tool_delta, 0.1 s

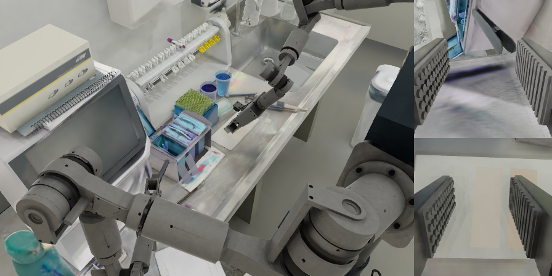R 86 910 904, -42 84 35, 59 -3 80, 38. L -144 816 573, -1 34 94, 0 94 -34, 45. Camera 961, 0 73 68, 100 0 0

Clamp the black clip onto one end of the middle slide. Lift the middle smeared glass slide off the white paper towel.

R499505502499503506502 L500500500500500500502
